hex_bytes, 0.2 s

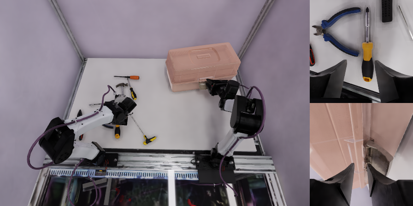R 318 820 649, -14 34 93, 3 94 -34, 26. L -231 870 414, -30 83 46, 95 31 5, 57. Camera 944, -1 85 52, 100 1 0

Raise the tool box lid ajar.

80080080080B7F17FDB8F800800800800800800600
